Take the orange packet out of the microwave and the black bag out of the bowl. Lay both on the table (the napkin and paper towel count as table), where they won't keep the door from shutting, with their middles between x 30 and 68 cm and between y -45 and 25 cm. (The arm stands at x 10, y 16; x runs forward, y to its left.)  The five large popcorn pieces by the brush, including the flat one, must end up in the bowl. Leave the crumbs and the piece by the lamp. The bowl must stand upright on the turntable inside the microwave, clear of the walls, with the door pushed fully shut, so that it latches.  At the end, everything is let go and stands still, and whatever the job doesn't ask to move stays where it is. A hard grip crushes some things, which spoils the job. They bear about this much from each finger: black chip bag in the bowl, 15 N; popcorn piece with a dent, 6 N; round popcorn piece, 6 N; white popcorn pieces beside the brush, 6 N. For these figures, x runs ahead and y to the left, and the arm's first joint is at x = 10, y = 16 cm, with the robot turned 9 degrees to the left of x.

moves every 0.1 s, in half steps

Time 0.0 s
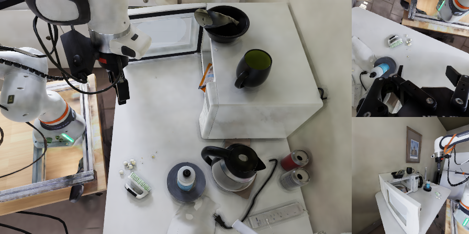C563 R460639338488598484459510591087e348573345

R512520518494494492460
R525542534487490487460
R523540532487490487460
R526550538483488483461
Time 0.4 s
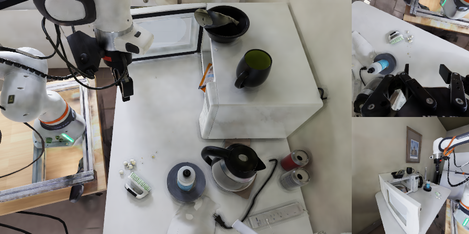C563 R462644343492598480455514588061e349573346

R532554541481486477470
R537560547479484473479
R537564552478484472489
R537566555478482472500
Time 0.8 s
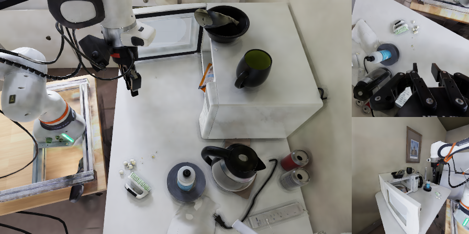C563 R467652349503596472451526583035e349573346

R537566555478482472500
R538566554478482472500
R541568554478482472500
R544568555479482473500
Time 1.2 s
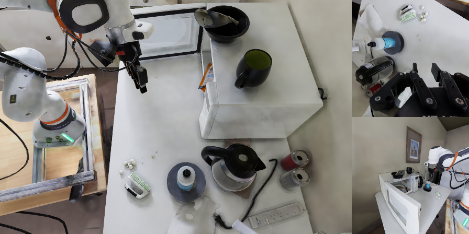C563 R473663359521590461447543573036e350572349

R544570555479482473500
R545570556479482473500
R545568553480482475500
R547570552480482475500
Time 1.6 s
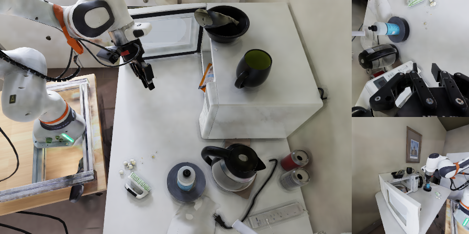C563 R479673368537581455447558562036e357569354

R551570551482482474500
R549566548484482477500
R550570550487480477500
R552570553488478476500
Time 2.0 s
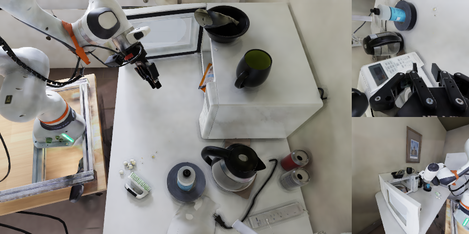C563 R484682374552570451450571549036e367567362

R550562550490480478500
R555564556491478476500
R559566561491476476500
R554558552493480478500
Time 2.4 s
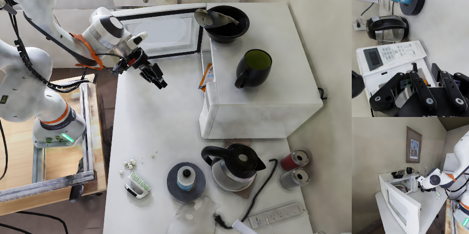C563 R490691381567559454454581537036e382566367

R557562552493480478500
R562566555491478476500
R554556549494480479500
R554566552495480478500
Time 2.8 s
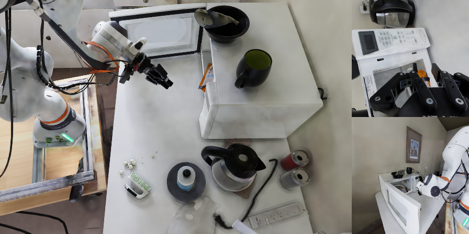C563 R495697387578548459459587527036e400567366

R557570555493476475500
R549560548494480479500
R545568553493478478500
R551572554491476476500
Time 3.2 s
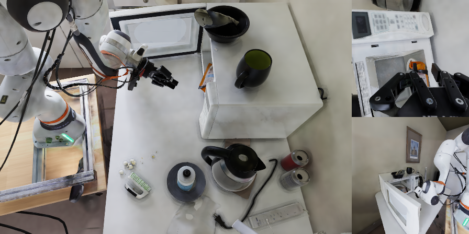C563 R502705393587537468467593518036e421574365

R545560546493480478500
R542564543493480478500e607588532
R541558539493480478500e591586537
R541548539493480478500
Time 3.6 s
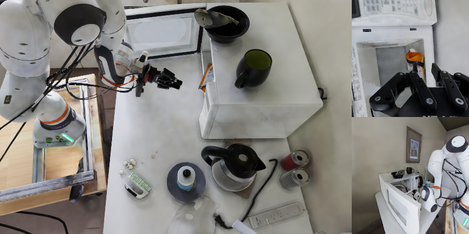C563 R508714399594525478477597509036e438586368

R535540534493484482500
R530534527495488484500
R527524524496490485500
R525518521497490487500
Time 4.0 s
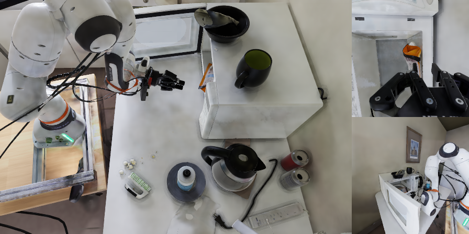C563 R510719403597519484482598505036e445594371

R522516518497492487500
R520512515497492487500
R518512513498492488500
R518512513498492488500
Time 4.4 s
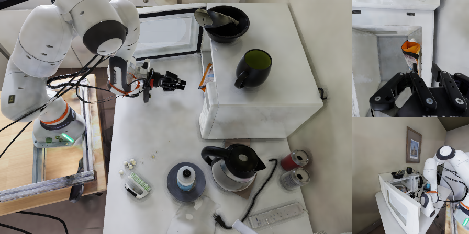C563 R513722405598514488486599502036e448599373

R517508512498494491500
R515504509499496493500
R511500507499498493500
R509496505499498493500
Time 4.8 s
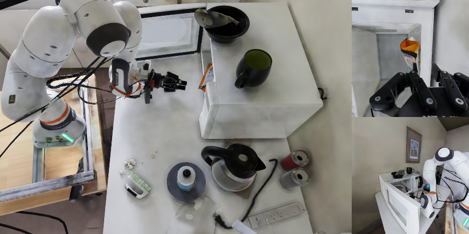C563 R513723405598513489487599501036e450601374

R508494507501498494500
R508494504501498494500
R507496502
R504498502
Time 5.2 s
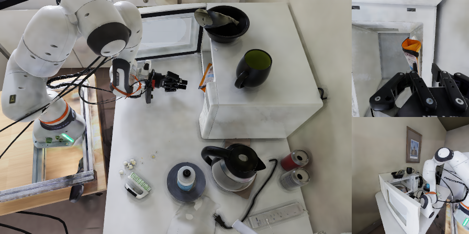C563 R514723406599511489489599501036e450602375

hold
hold
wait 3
R517498492
R534498485499498498500
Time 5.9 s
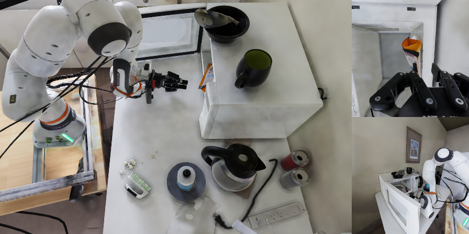C563 R515723406599510490490600501036e450602375

R546498481
R551502480499498498500
R547506485
R544510491e500498497
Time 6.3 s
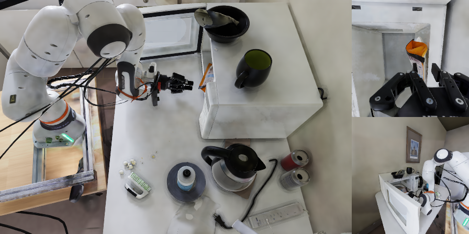C563 R521721404599506491494600500036e450603375

R542512495501500507500e497498500
R543512496501500507500
R541510500502500506500
R540508502502500506500
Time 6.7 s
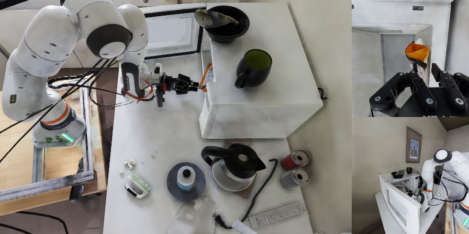C563 R528721402599506490494600501036e451603374

R537510501501500507500
R536512500501500507500e496498508
R526512500501500507500e495496509
R515510503499498506500
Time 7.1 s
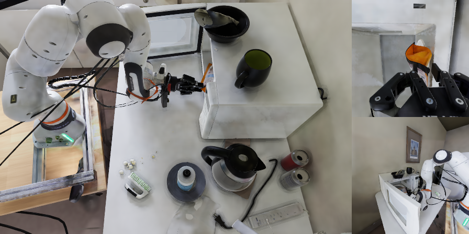C563 R533721401599506490494600501036e451603375

R507510505501498507500
R501510504501498507500
R500510503501500507500
R501510502501500507500
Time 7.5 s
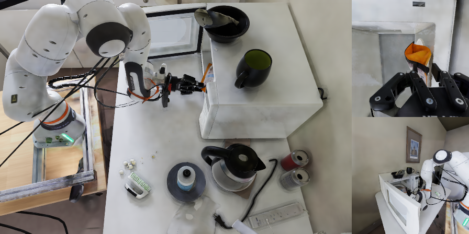C563 R533722402599507491493600501036e451603375

R501506502501500504464
R500502500500500503464
R500498500500500503467
R500498500500500503476
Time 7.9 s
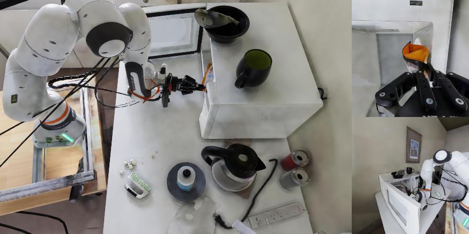C563 R534723402599508491492600501013e451603375

R499496498500500500485
R495504497500500503489
R492508496500500503490
R492510496500500503491
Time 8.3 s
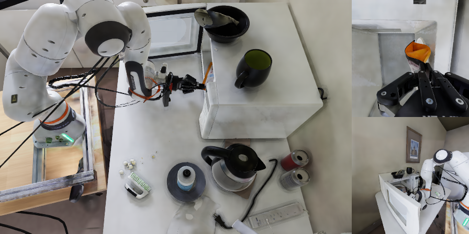C563 R534721403599508491493600501009e450602375

R492508496500500503491
R492508496
R492508496
R492508496
R492508496
R482486497
R470464498
R462440500
R453420502
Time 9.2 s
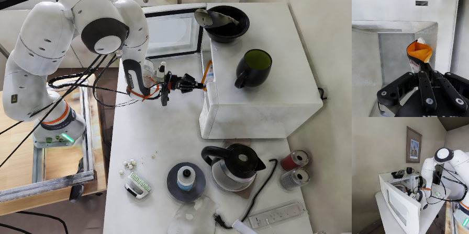C563 R532719403599510491491600501008e448599375

R463428502
R474440500
R486456496
R493468495
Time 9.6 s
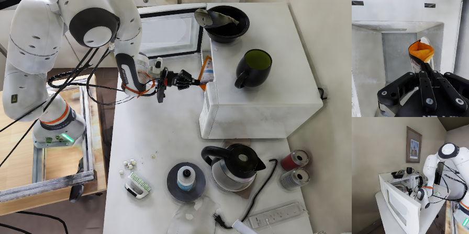C563 R529714403599511492489599502006e444594374

R496474498
R499478498
R499482498
R500486497
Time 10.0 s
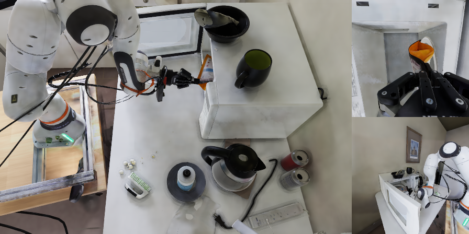C563 R528712403599510491490599502006e442592374

R502492496
R502496496
R502500496
hold
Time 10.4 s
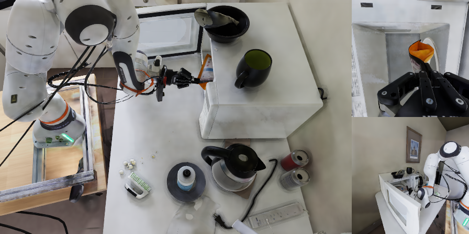C563 R528711403599509491491600501006e442592374

hold
R501504502
R500504503
R500504503
R501504502
R501504502
R500504500
R500504500
R500504500
R501504502
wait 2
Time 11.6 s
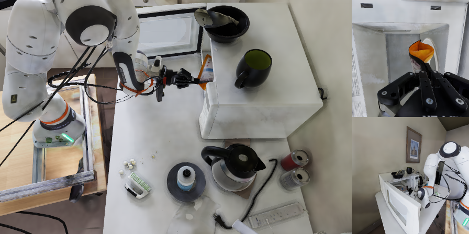C563 R528711403599509491491600501006e442592374

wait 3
R473498501500504500493
R444498501501506502494
R415498499500510503494
R396496498500512503494
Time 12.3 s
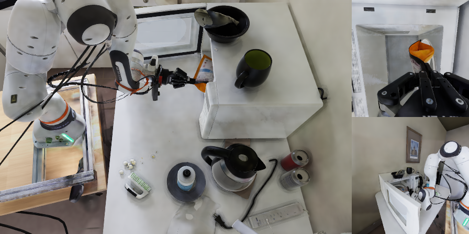C563 R521712403599510487490600501006e442592375

R391490495500512503494
R391484492501512502494
R393480488503512500494
R397476483503512500493
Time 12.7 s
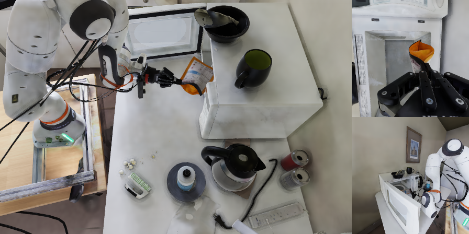C563 R506713403597512480488599501006e440591378

R399476470504516502494
R402474458506520501494
R407474451506522501494
R416476439506526501493
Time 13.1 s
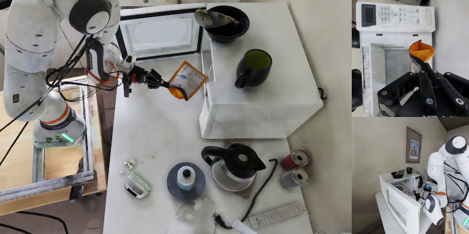C563 R492713398594515470485599503006e437589381

R422478432506528501494
R428478427506528501494
R435478422506530501494
R437480418506532501494
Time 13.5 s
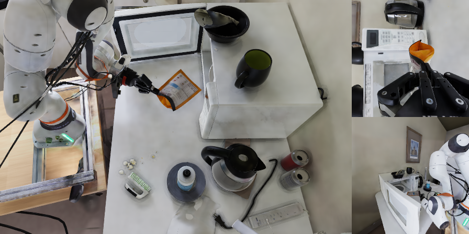C563 R482713389589518458483598506006e435588381

R442480421506532501494e461468496
R453486419507538499494e471474493
R463494419508544501494
R478502425510548500494
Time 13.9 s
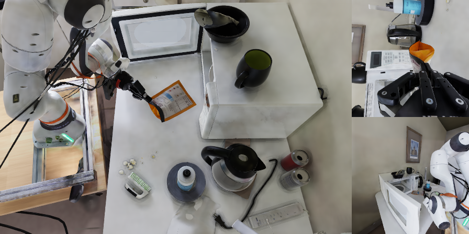C563 R473712376578518440484598509006e434587380

R493510431511552501494
R507516438511554501494
R515522442511556501494
R519530447510556502494
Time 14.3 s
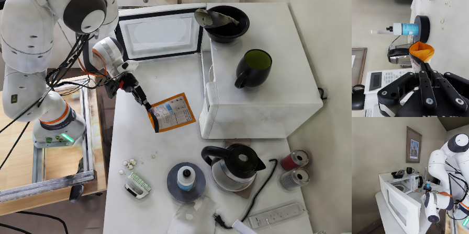C563 R474712367561519424488598515006e436587378

R520538451508558504494
R522550457508556504494
R523558461508556504494
R522564470508548504494
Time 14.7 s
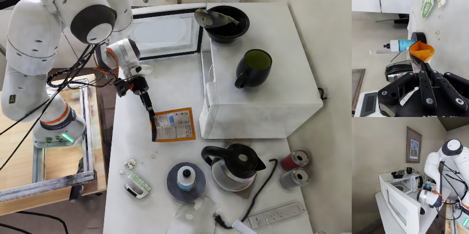C563 R477715361543521412492598519006e441591375

R519564479505540503494
R516558488505530503494
R509544495504520502494e524536511
R506534501501514502494
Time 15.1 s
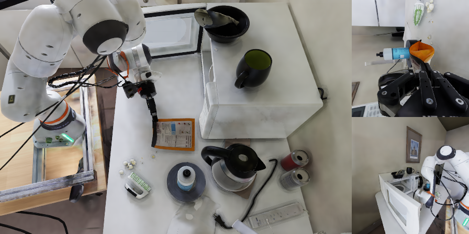C563 R480723357527523407494597522006e448599374

R505528503501512502494
R507524505503510500494
R508522507502508499494
R508522507502506499494
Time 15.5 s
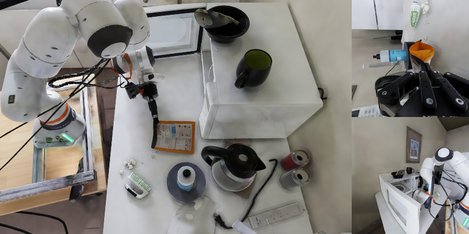C563 R480726357524524406494597523006e450602374

R508524507502506499494
R506520508502506499494
R505514506
R505508506
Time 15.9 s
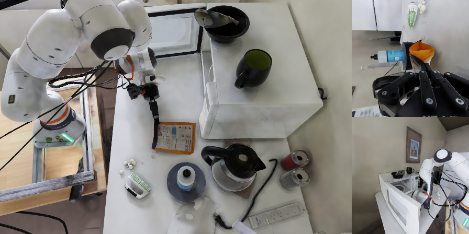C563 R481729357523524406494597523006e452604374

R502506506
R502504506
R501504504
R501504504
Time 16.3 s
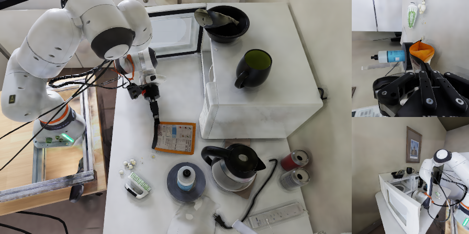C563 R481729358522524405494597523006e451604375

R501504504
R501504502
hold
hold
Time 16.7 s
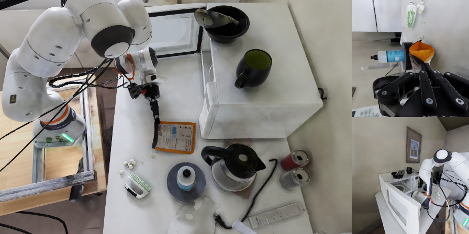C563 R481729358521524405495597523006e451604376

hold
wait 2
R498508501510500502532
R498514504519500505532
R497518505532500508530
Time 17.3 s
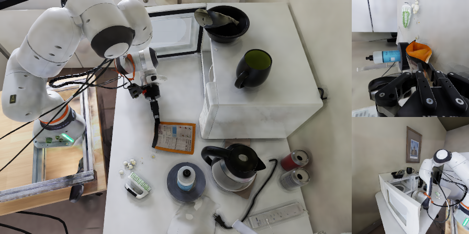C563 R481732359521529407494596528021e451604375

R497512502537500508521
R490500529535498508512
R485482548523496507500
R483454562517494505500
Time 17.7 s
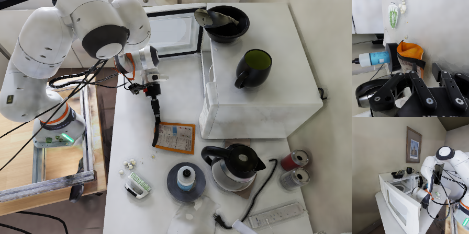C563 R481734364518544412492590544037e448598370

R486430565512496503500
R499392550520496502500
R514362530525498503500
R522338515530498502500
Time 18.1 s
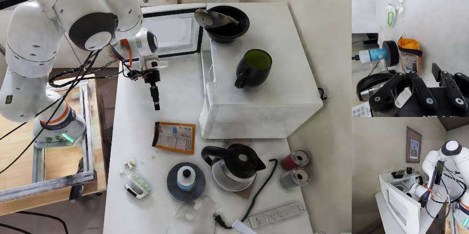C563 R481724375517555418490584554037e440589369

R526326507531496501500e312356461
R527328517527494496500e310378480
R524336530523492494500
R521352552517492492500
